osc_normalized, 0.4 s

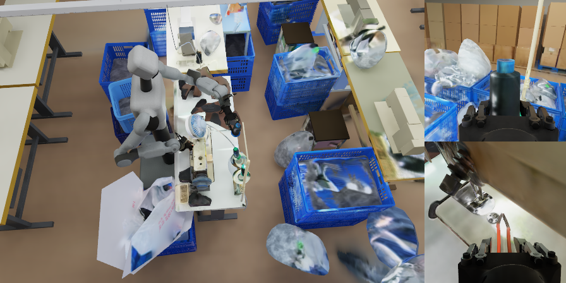R 258 -125 16, 45 39 -80, 66 -76 0, 42. L 557 -240 417, 33 -91 -26, -93 -36 8, 51. Camera 350 -1190 2148, 2 45 -89, 100 -7 -1

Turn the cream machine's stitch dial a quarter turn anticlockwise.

[-0.219, -0.194, 0.166, 0.052, -0.008, -0.039, 0.03, 0.000, 0.003, -0.009, 0.000, 0.000, 0.000, 0.77]
